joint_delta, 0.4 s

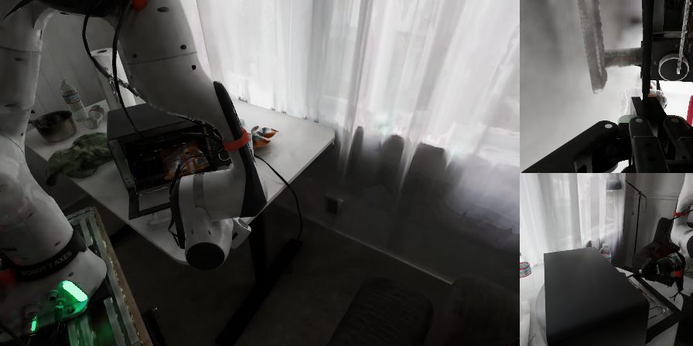R joints 1 30 -26 -149 100 99 -86, 407 37 59, 50 79 -36, 18 31 93, 8. Camera 149 -575 627, 42 66 -62, 81 -58 -7

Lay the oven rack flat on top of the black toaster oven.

R520489515522515518538492
